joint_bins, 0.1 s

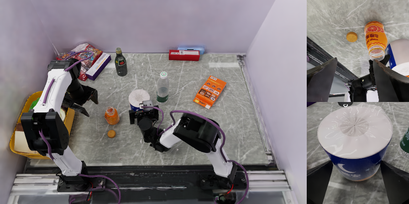R joints 61 123 50 61 48 11, 335 54 60, 97 22 -13, 22 -98 -3, 85. L joints 1 97 88 -82 1 -62, 284 275 166, -1 -3 -100, 90 -45 1, 67. Camera -185 19 961, 53 -2 -85, -2 -100 2

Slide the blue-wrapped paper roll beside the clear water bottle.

126 129 131 126 126 127 255 128 125 123 128 127 129 180
